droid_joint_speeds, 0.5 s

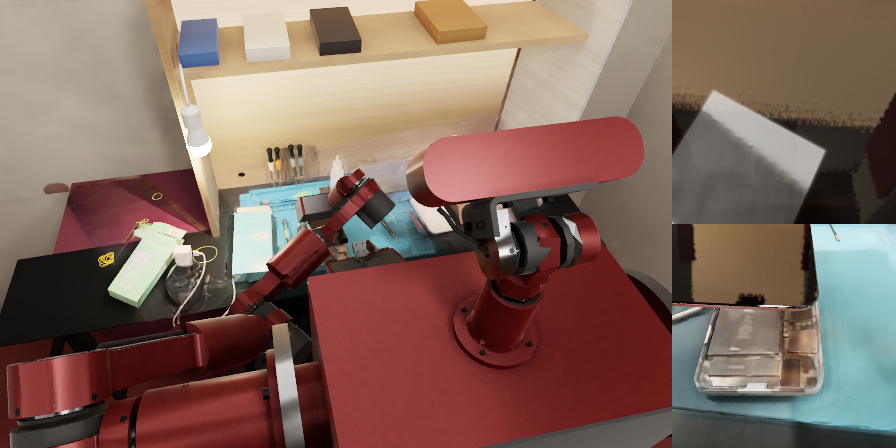R joints 114 -105 -128 -83 -33 56 41, 511 7 88, 90 13 -42, 12 -99 -5, 92. L joints -123 -120 136 -58 23 88 -57, 636 47 86, 52 12 -85, 11 -99 -7, 76. Camera -185 177 962, 66 -13 -74, -19 -98 0

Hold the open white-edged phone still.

[0.00, -0.02, -0.06, 0.12, -0.20, -0.08, 0.15, 0.00, 0.00, 0.00, -0.01, 0.03, -0.01, -0.03, -0.01, 0.33]
